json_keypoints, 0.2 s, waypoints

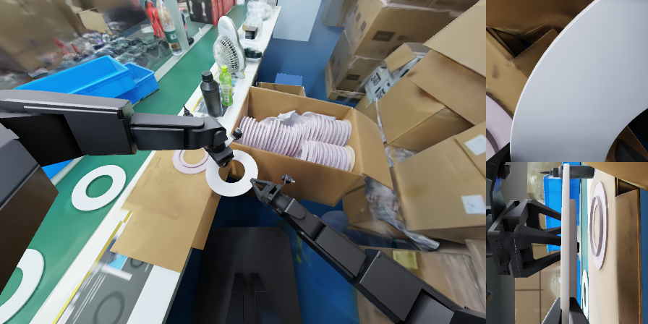R 404 -14 78, 66 75 -1, -1 0 -100, 4. L 499 113 73, -1 1 -100, -77 -64 0, 59. Base. Camera 218 25 543, 50 0 -87, 0 -100 0
{"right": {"points": [325.3, -104.1, 79.5, 404.6, -13.8, 90.4, 404.3, -13.8, 66.4]}, "left": {"points": [500.2, 112.4, 193.1, 468.4, 88.0, 73.2, 529.7, 138.6, 73.0]}, "base": [0.0, 0.0, 0.000]}

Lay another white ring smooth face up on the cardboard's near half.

{"right": {"points": [325.2, -104.6, 79.7, 404.4, -14.3, 88.6, 404.2, -14.3, 68.6]}, "left": {"points": [502.6, 113.3, 193.9, 487.5, 102.4, 73.8, 516.7, 127.1, 74.0]}}
